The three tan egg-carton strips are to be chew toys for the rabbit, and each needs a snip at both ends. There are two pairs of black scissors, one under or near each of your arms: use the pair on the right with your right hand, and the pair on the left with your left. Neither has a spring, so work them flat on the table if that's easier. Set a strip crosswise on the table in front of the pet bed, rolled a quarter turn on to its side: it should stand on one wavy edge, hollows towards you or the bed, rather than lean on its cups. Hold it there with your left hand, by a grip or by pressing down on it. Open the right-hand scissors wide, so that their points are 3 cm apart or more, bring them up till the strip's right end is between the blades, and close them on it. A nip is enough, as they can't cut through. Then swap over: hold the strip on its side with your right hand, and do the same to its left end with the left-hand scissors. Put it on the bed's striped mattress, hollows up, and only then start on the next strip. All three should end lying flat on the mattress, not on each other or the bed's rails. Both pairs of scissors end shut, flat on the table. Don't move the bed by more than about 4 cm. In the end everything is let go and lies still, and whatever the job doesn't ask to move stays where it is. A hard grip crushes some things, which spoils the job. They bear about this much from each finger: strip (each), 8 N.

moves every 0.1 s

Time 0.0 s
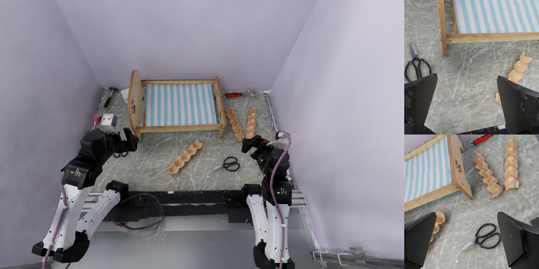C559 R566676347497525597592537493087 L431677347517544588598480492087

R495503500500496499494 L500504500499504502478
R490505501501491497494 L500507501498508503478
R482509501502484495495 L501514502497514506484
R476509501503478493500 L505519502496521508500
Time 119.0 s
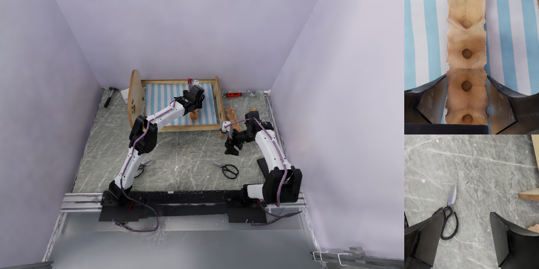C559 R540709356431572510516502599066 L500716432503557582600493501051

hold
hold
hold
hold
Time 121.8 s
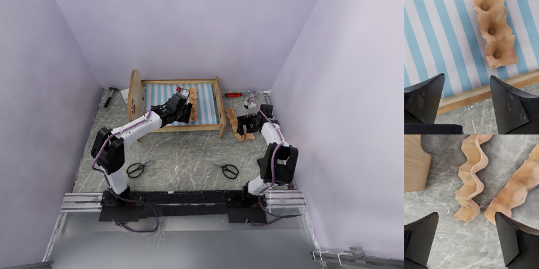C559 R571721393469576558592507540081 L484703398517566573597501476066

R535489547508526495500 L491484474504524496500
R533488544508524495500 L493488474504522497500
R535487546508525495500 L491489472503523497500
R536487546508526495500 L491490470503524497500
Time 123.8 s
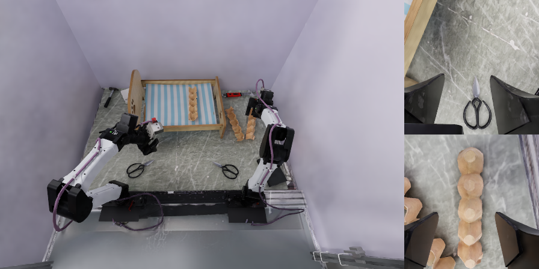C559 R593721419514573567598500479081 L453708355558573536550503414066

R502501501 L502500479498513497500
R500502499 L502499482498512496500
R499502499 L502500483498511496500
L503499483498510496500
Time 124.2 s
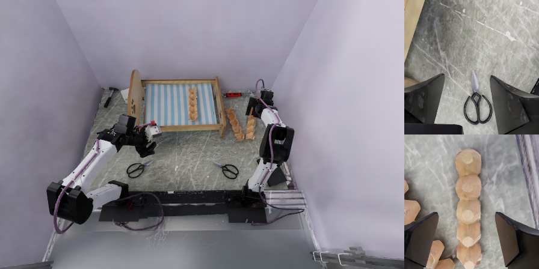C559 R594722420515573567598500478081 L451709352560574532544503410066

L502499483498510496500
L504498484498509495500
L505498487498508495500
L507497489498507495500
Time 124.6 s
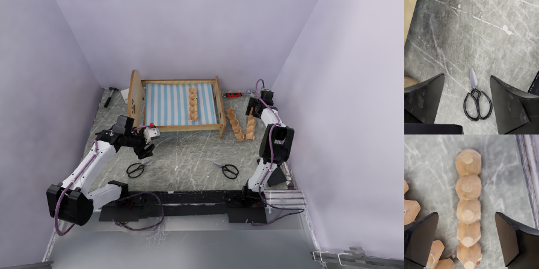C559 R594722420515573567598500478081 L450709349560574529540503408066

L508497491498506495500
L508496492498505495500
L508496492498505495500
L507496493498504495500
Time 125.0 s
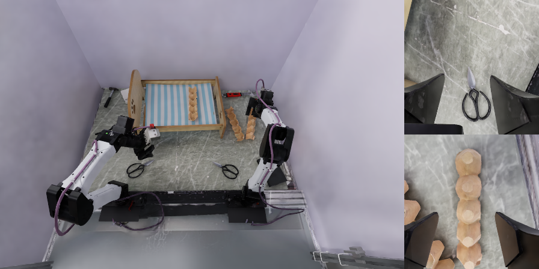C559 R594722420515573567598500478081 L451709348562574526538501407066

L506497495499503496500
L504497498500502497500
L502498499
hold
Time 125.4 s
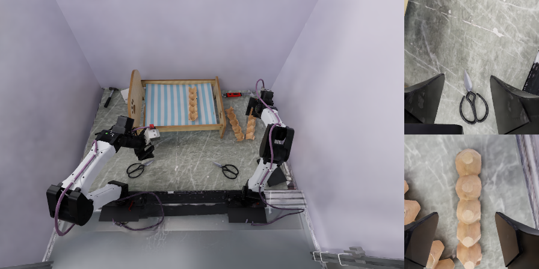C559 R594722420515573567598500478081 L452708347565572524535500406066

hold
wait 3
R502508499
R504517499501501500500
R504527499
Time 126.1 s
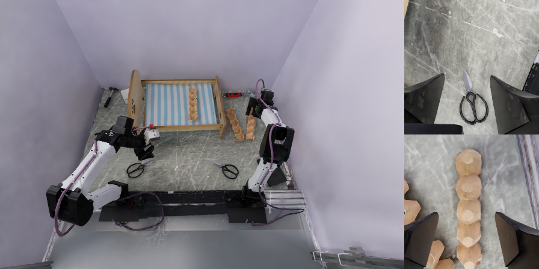C559 R594722420515572568598500478081 L452708347566571524535500406066

R503537498
R501534498
R500531499
R500525500
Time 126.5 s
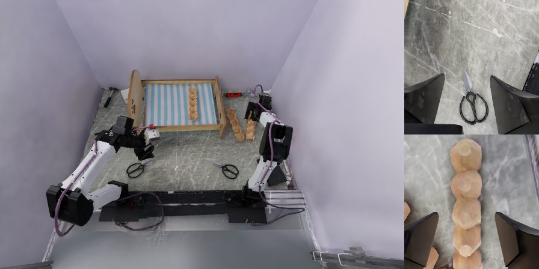C559 R594730419515573567598500478081 L452708347566571524535500406066

R500524501
R500523499
R500522498
R500519498
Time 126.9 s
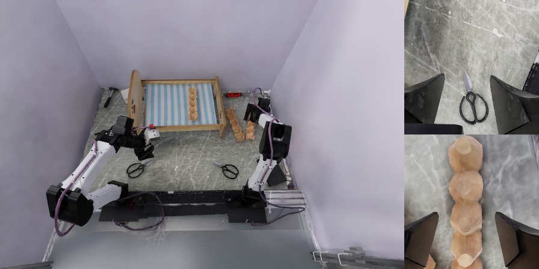C559 R594735420515572567598500478081 L452708347566571524535500406066

R500518498
R500519497
R500520496
R499520495
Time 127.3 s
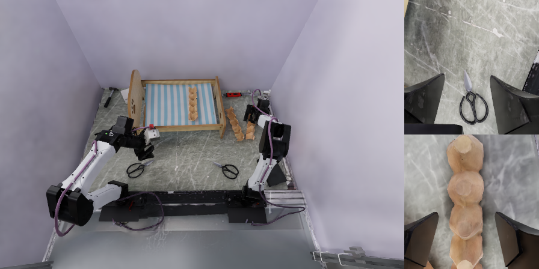C559 R594737420515572568598500478081 L452708347566571524535500406066

R500517496
R500514496
R500512496
R500511496
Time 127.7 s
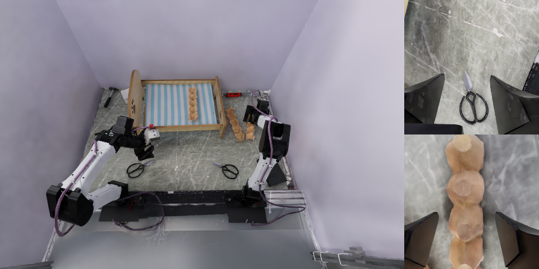C559 R594739420515572568598500478081 L452708347565572524535500406066

R499511495
R499510495
R500506497
R500502499
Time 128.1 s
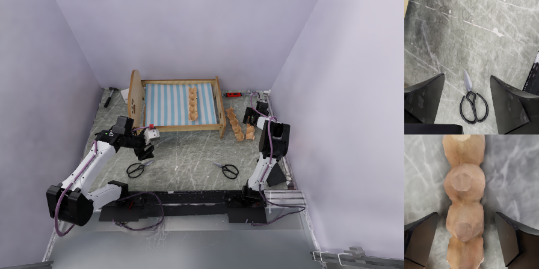C559 R594741419515572567598500478081 L452708347565572525535500406066

hold
hold
hold
hold
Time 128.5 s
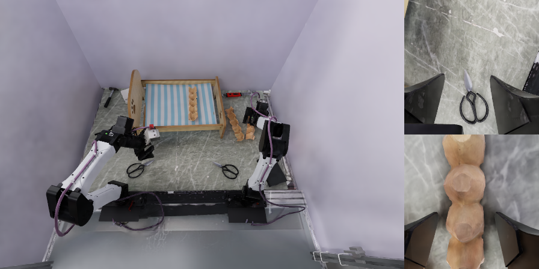C559 R594741419515572568598500478081 L452708347565572525535500406066

R500499500500500500468
R500499500500500500468
R500499500500500500478
hold
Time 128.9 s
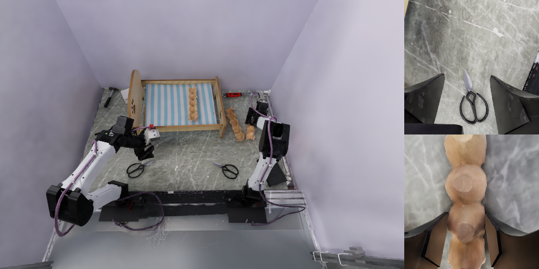C559 R594741419515572568598500478051 L452708347565572525535500406066

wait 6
R500486500 L500500501500500500510
R500473500 L500500501500500500510
R498459498499498501500 L500500501500500500507
R497445496499496501500
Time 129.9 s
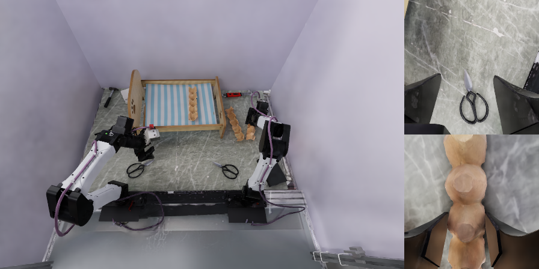C559 R594739417515575565598500478051 L452708347565572525535500406076

R497444499502496501500
R493442494502491501500
R489448488500487502500
R486452483498485502500
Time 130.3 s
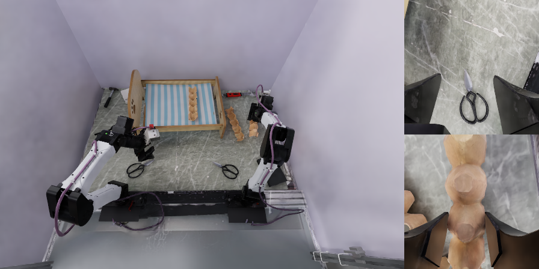C559 R592727415509575566599502484051 L452708347565572525535500407076

R488459487499487502500
R488462489500488502500
R488466490500488502500
R489468490500489502500
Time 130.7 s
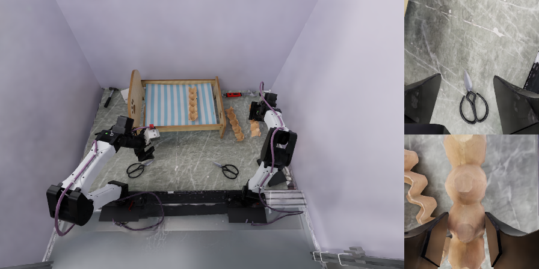C559 R590721412500577564600505494051 L452709347565572524535500407076

R490467492501490501500
R492467494502491501500
R493469495502492500500
R494471496502493500500
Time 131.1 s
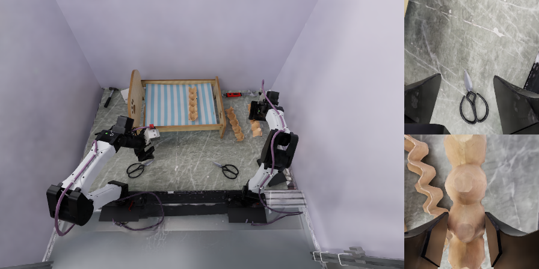C559 R588717410495578562600507500051 L452709347565572525535500407076

R494472496503493500500
R494472496503493500500
R495472497504494500500
R496473499504495500500
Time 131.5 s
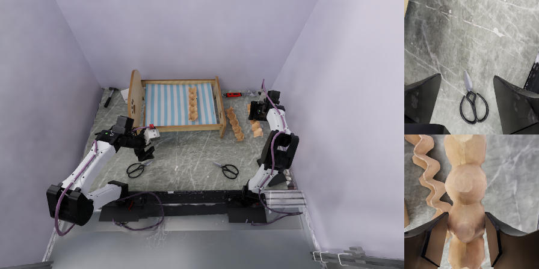C559 R587715408491579560600508504051 L452709347565572525535500407076

R497475501504497500500
R498477502504497500500
R498478502504498499500
R498479502504498499500
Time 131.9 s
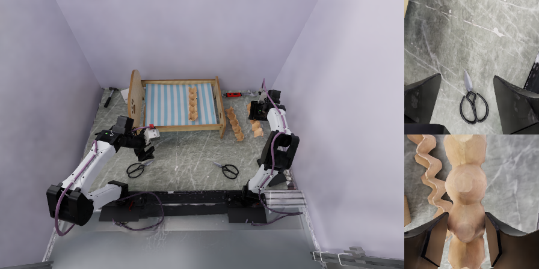C559 R586714407490579560600508505051 L452709347565572525535500407076

R498479503505498499500
R498481503505498499500
R498486502504498500500
R499494501
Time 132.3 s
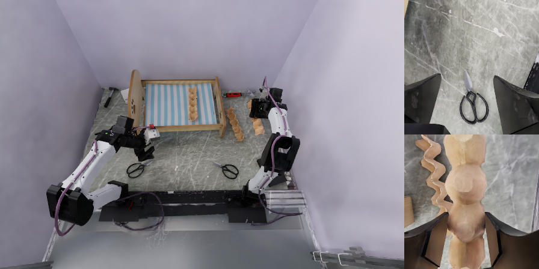C559 R586708408490576564600507507051 L452709347565572525535500407076

hold
R500505500
R500505500
R501504500
R501504500
R501504500
R501504500
R500504500
R500504500
R500504500
R494492492497495501500
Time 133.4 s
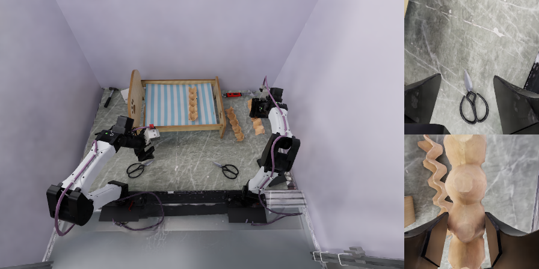C559 R586708408489576564599507508051 L452709347565572525535500407076

R488480485496489503500
R484472480496485503500
R479467476496482504500 L503500499503501500500
R474468470495480505500 L506500498506502501500
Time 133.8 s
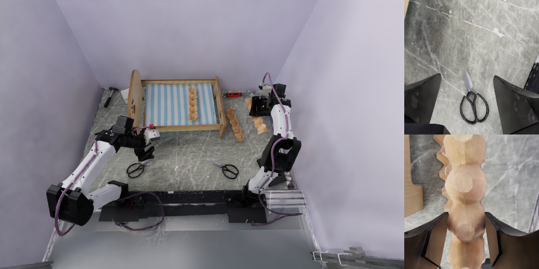C559 R582701405480578559598511519051 L452708347565571525535501407076

R473470469495481505500 L508500497508502501500
R469469467495480505500 L512503493512504502500
R465470465495478506500 L514506491513504503500
R465472467496479505500 L513507492513503503500
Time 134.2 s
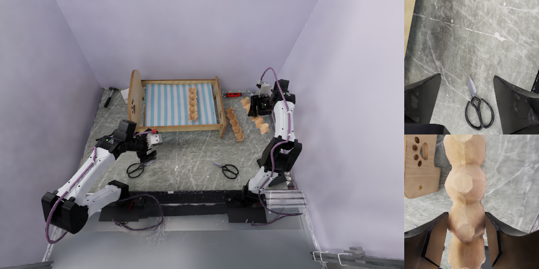C559 R577693399467579552592516535051 L456708345566569530529513405076

R460476466496479506500 L514506496515503503500
R454480465495478506500 L513506498516502502500
R454481466495479506500 L513506499515502502500
R453481467496479506500 L513505499516501502500
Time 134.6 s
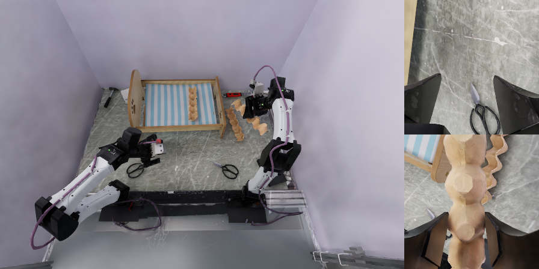C559 R566689392455579541584522550051 L460709343567565536522528407076

R452484467496479506500 L513503501517501502500
R452488466496479506500 L514504500517501502500
R450490466496479506500 L513503501517500502500
R450492467496480506500 L513502502518500501500
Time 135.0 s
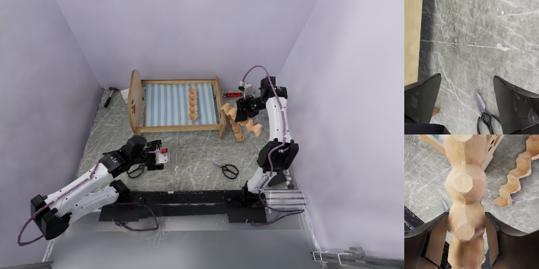C559 R553688385445579528572528564051 L465710341568561542515544411076

R449493467497480506500 L513502502518500501500
R462493473498486506500 L508501504514498500500
R464496472497486506500 L508500505514499500500
R464501470496485506500 L510499505516500500500
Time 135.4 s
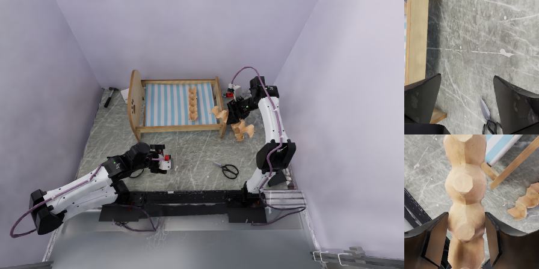C559 R542687381439577519561531573051 L468710340568556547513554417076

R456507465494482506500 L513501501518502501500
R463507469495485505500 L510500501515501501500
R465508470495486505500 L509498503516500500500
R467511472496486505500 L509496504517500500500
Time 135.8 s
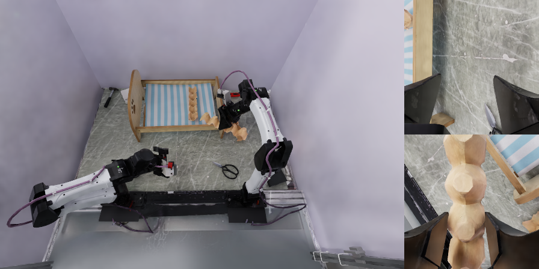C559 R532690374435576506549536579051 L472711339569551550507565424076

R461514470496483506500 L512498501519502500500
R466510474497486506500 L509498501515501500500
R467512475497486506500 L509497503516501499500
R468516476497486506500 L510496503516501499500
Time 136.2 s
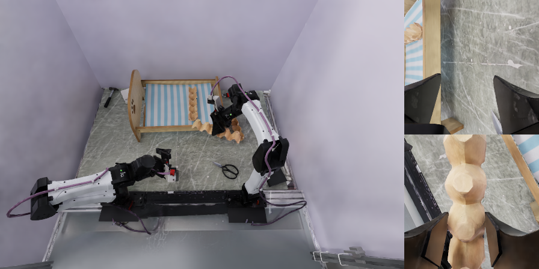C559 R523694369433574495538540584051 L475711338572545554504574433076

R464522473496484506500 L513498500518502500500
R468518476496486506500 L510498500515501500500
R470521478496486506500 L508497501513500499500
R470526479495486506500 L506495503512499498500
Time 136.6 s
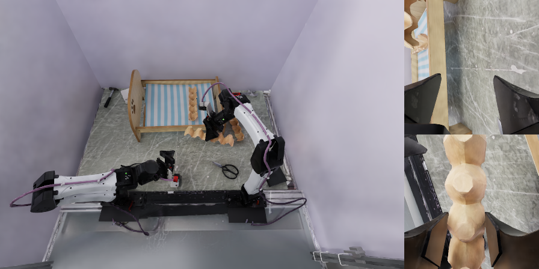C559 R515698364431572487526541587051 L479712337572541555499581441076

R466534475494484505500 L506495501512500498500
R471529477494487505500 L505497500510500499500
R472528477494487505500 L502497501508499498500
R474525479495488505500 L500498502505499498500
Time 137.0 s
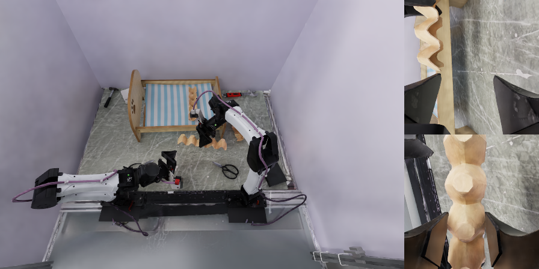C559 R507707359432569476514545588051 L481711337573537557498585448076

R473526478495487505500 L499499501504498498500
R474526476494487504500 L499500501503499499500
R481520480494490504500 L498501500
R485516483495492504500 L498502500
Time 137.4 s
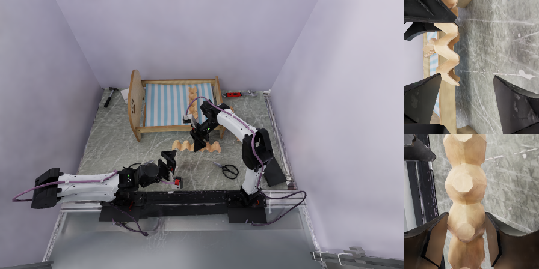C559 R500713356433567467503546589051 L481711337573535558499587450076

R488513483495493503500
R488513481495493502500
R489513481494494502500
R491513481494494502500
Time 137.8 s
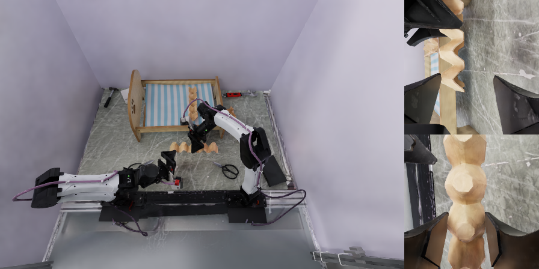C559 R497716354433566465498546589051 L481711337573534559499587451076

R492513482494495502500
R492512482494495501500
R492511482494495501500
R494509483494495501500
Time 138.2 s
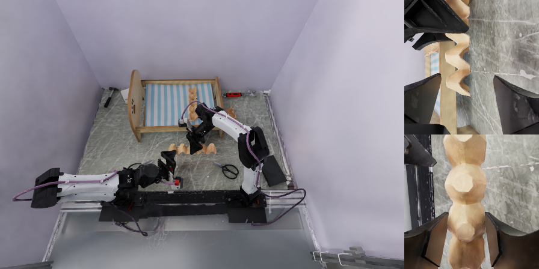C559 R495718353434565463496546588051 L481711337573534559500587451076

R496507484494496501500
R498506485494497501500
R498505486494497500500
R498505486494497500500
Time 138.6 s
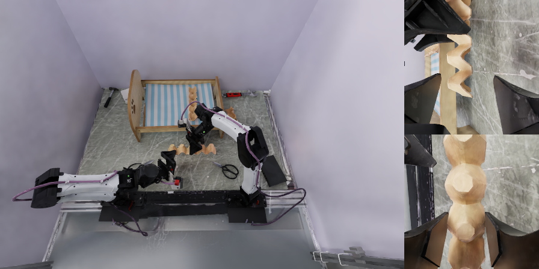C559 R494718353434564462494547588051 L481711337573534559500587451076

R498505486494497500500
R499504486495498500500
R501502489496499500500
R502501493
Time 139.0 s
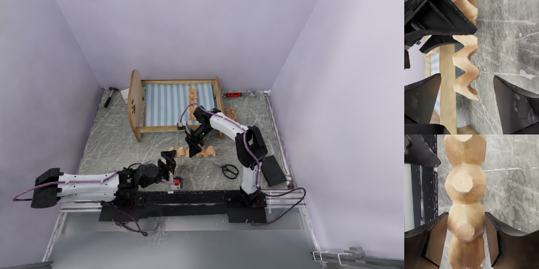C559 R494720350434563458492550586051 L481711337573534559500587451076

R501498498
R501498499
R501498500
R501498500
R501498500
R501498500
hold
R500498500
R500498501
R500497501
R500498501 L503505508500501502500
R500498501 L506509517500502504500
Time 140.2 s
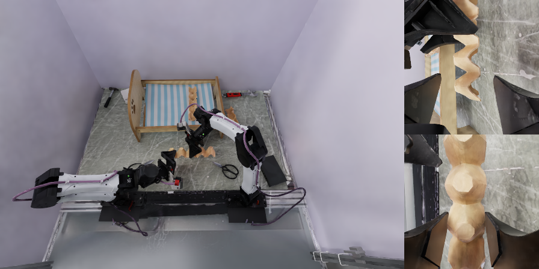C559 R494720349434562457492551586051 L481711338573534559499587451076

R500498501 L507513525500502504500
R500498501 L507511527
L509504522501503497500
L510495515502503494500
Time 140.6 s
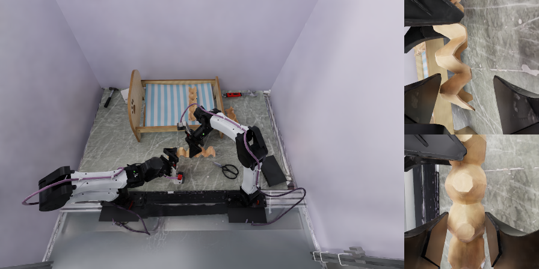C559 R494719349434562457492551586051 L480719345570542558492585449076

L510492513503503493500
L508494512502502494500
L506496513502501495500
L505497513502501496500
